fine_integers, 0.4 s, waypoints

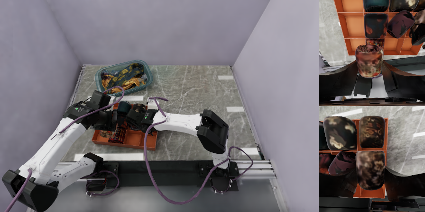R 230 48 80, 62 -7 -78, -14 -99 -2, 60. L 173 244 162, 35 -4 -93, -12 -99 0, 60. Camera -119 10 858, 51 -2 -86, -1 -100 2
23001,4834,7974,29316,-2183,10390,6042,17309,24358,16180,30637,-1875,5627,6033

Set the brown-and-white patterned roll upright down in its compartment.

22946,4509,5166,29077,-1826,10065,3954,17307,24361,16168,30629,-1884,5650,4014
